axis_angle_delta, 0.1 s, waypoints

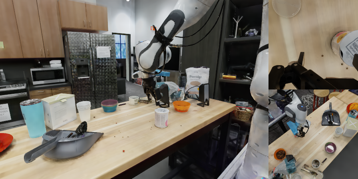R 501 -42 113, -5 -22 -97, -96 27 -1, 88. Camera -27 520 385, 76 -60 -24, -63 -78 -2

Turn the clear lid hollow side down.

position: 3.5 -0.6 -0.3; rotation: -0.95 0.33 0.01 8.5
